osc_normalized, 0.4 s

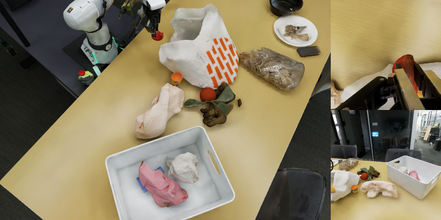R 265 141 145, 15 -5 -99, -36 93 -10, 22. Camera 859 -461 1012, -30 34 -89, 75 66 0

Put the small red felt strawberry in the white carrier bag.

[0.066, 0.192, -0.209, -0.036, -0.036, 0.093, 1.00]
